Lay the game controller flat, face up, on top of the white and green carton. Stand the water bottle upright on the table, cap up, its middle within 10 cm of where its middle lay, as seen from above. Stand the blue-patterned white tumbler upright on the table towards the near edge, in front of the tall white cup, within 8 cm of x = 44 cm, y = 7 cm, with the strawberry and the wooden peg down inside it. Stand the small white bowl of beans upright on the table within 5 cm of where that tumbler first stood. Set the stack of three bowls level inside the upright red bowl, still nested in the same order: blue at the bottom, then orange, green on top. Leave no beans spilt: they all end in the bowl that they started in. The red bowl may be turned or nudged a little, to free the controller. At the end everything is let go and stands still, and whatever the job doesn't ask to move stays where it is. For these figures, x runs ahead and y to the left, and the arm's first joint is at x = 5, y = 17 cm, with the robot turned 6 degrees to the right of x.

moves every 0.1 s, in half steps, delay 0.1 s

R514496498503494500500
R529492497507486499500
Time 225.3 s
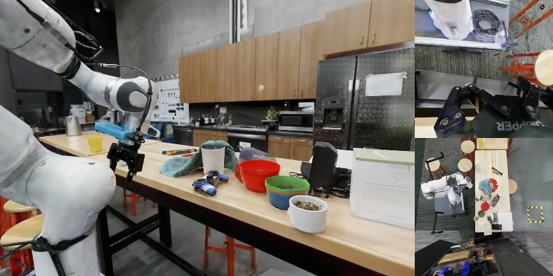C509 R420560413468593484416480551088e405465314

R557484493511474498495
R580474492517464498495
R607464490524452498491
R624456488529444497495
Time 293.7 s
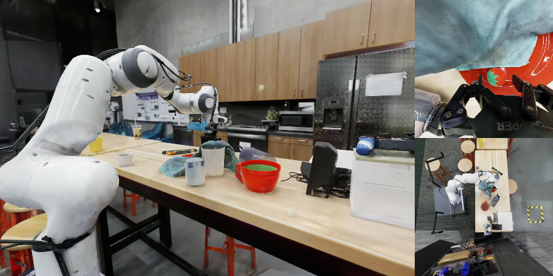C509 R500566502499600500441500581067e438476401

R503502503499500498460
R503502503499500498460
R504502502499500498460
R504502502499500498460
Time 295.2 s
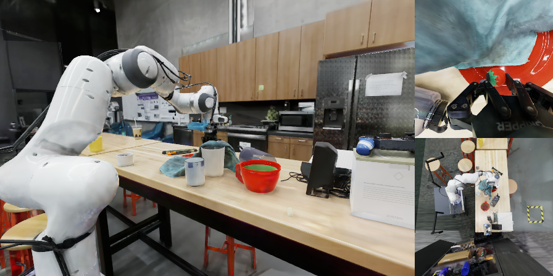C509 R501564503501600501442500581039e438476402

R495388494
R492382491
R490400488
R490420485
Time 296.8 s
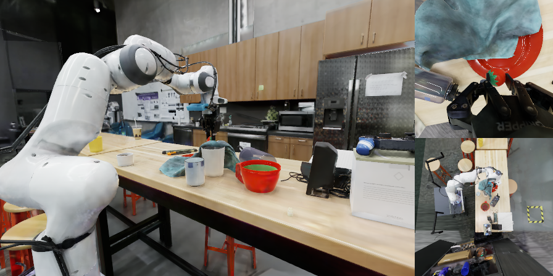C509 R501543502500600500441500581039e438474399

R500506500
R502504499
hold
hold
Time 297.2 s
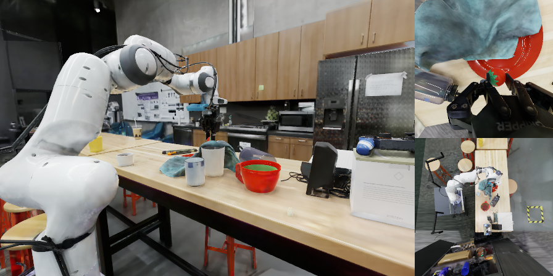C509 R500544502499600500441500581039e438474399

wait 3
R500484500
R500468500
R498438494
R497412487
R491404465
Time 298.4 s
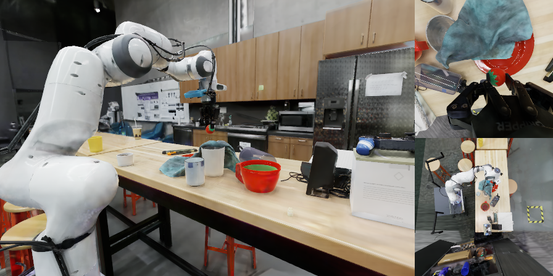C509 R500526493501600501442500581039e436467389

R449464333
R442464321
R441466317
R440468319
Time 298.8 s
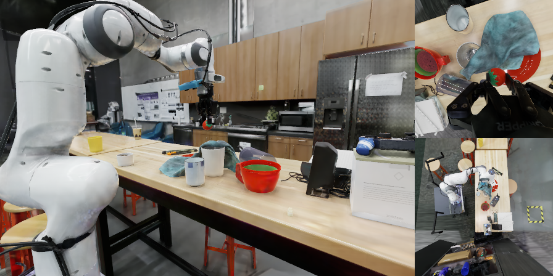C509 R495519469501600498442502581039e431459369

R441472324
R444478342
R448482360
R458498386
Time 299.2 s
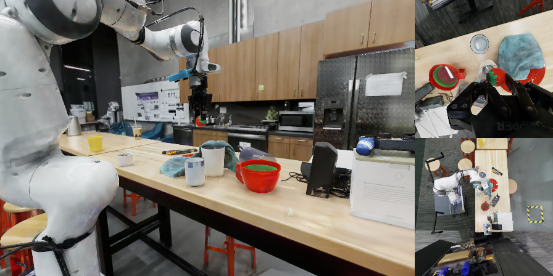C509 R489513446501600499442501581039e425456346

R466514408
R476552431
R483584449
R491618468
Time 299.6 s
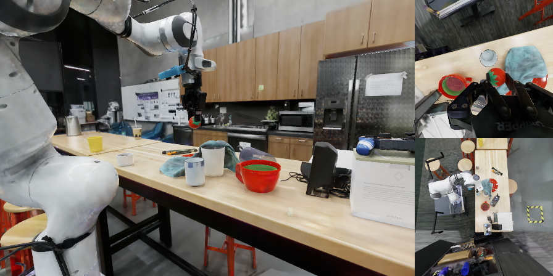C509 R484517433500600499441501581039e422457333

R497640481
R501640492e492502494
R502632496e495498504
R504602499
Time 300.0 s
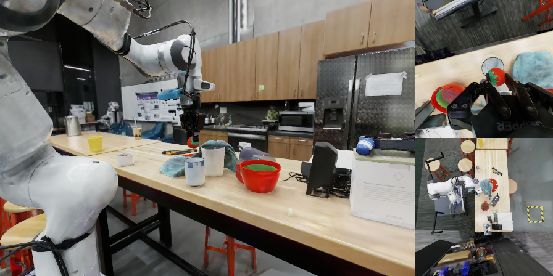C509 R483537431500600498441501581039e421458330

R507578502
R510554505
R511538507
R514526507
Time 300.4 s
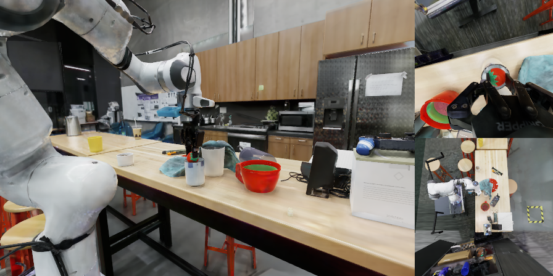C509 R482547430500600499442501581039e421458330

R516520507
R516512507
R516508507
R516506507
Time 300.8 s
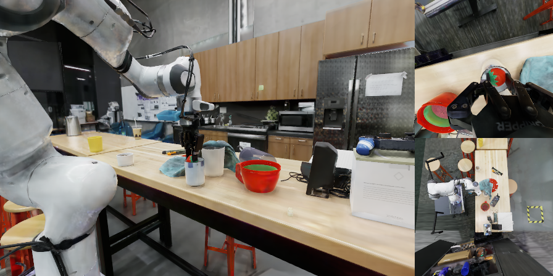C509 R482549430500600499442501581039e421458330

R516504507
R516504507502500499514
R515504505500500500507
R511504504500500500507
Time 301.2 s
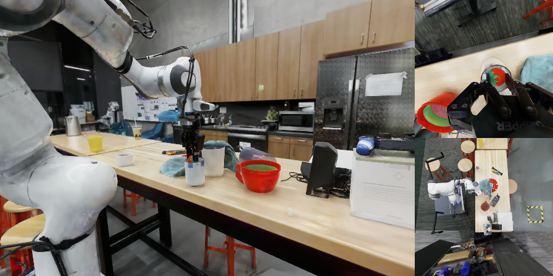C509 R483549431500600500442500581045e421457331

R508502503
R504502502
hold
hold
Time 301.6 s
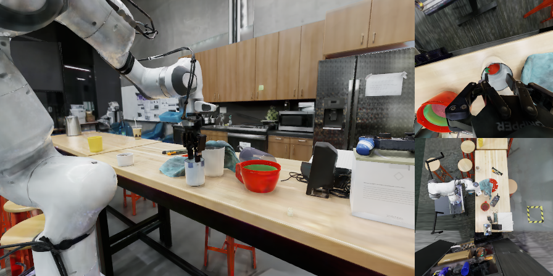C509 R484550431501600500442500582046e421457331

hold
hold
hold
hold
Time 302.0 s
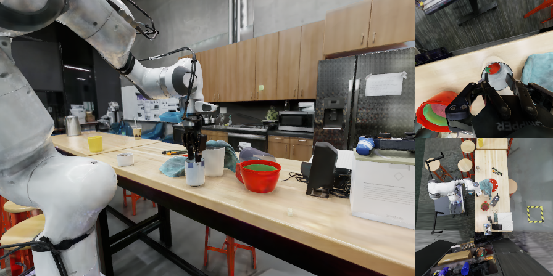C509 R484550431501600500442501581046e421457332

hold
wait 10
R497482500
R499466498
R508452491
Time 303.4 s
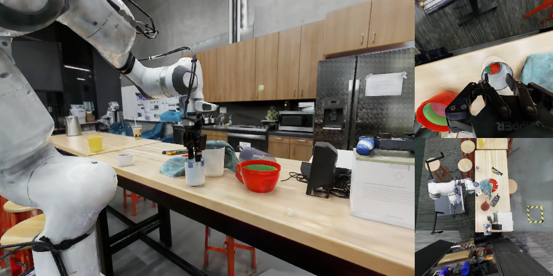C509 R484548431500600499442501581046e421457332

R517446483501498502500
R540456458501496502500
R563470435503494500500
R592490408502492499500
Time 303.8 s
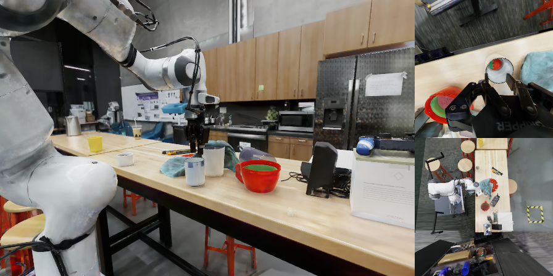C509 R489542428499600499441500580046e422458330

R612504388502490499500
R625516375500490497500
R629520374500490497500
R632526377500490497494
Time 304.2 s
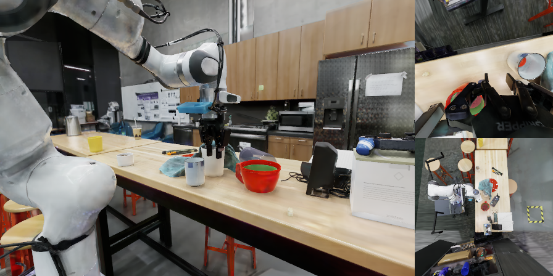C509 R506544410498600500437499578046e423458328

R635530384500488494494
R641536388499488493494
R645540389499488493500
R642540395496488493500
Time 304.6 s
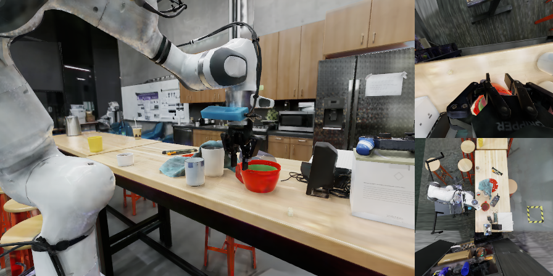C509 R524548391497600502433497574038e426458329

R635540400496490493500
R617534421498492494500
R603530438498492494500e547492594
R580522461498494494500
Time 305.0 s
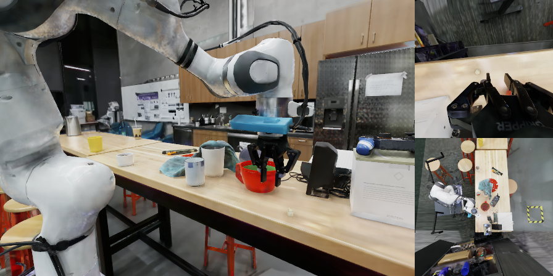C509 R540554376498600501430498571038e432457337

R564516474496496495500
R545512485
R532508494
R521506497
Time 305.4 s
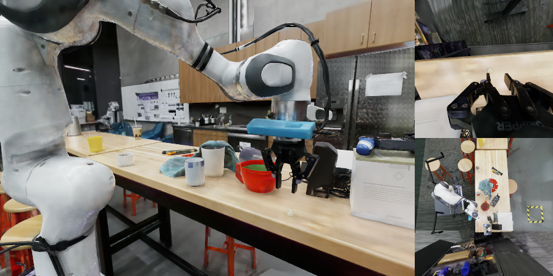C509 R546555373498600499428499570038e435457344

R516504500
R513502500
R513502500503500495500
R510502499
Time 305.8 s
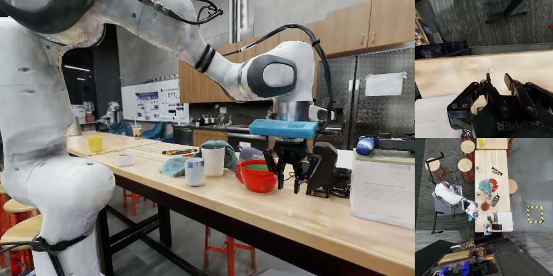C509 R548555373499600499428500570038e436457346

R506504500
R501504502
R498504504
R495504504
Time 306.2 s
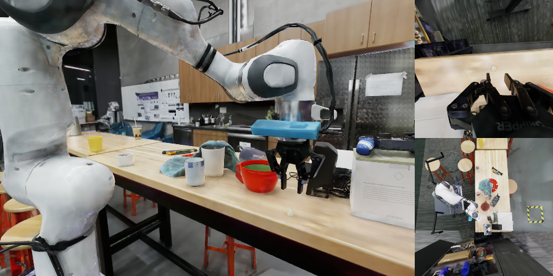C509 R549555372500600499428501570038e436457346

R495504504
R496504501
hold
hold
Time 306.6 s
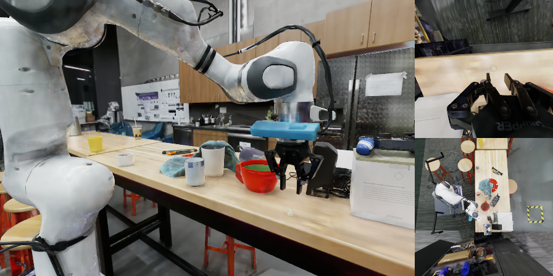C509 R549556373500600499428501569038e436457346

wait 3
R498512501
R500526500
R500548500
R502568499
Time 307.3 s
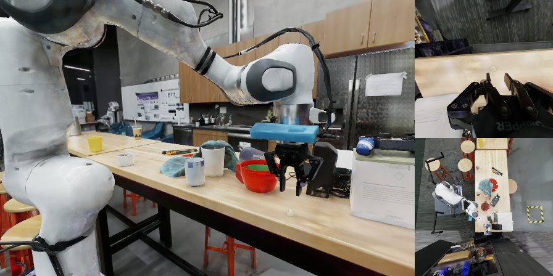C509 R548558373501600500428500570038e436457347

R503570495
R505566493
R506550492
R506538492
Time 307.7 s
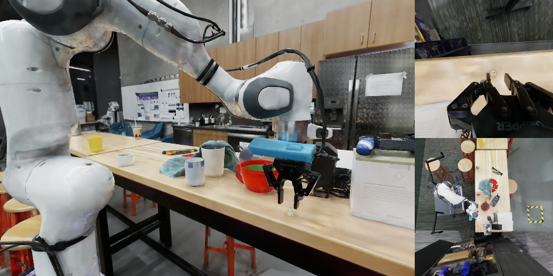C509 R548568373500600500428500570038e438457351

R508522493
R508512493
R508504493
R506502492
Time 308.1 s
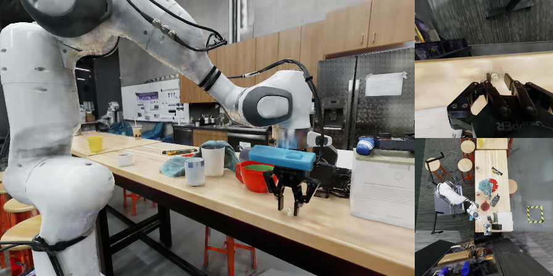C509 R548571373500600500428500570038e439458354

R505500493
R505500493
R505500496
R504500499
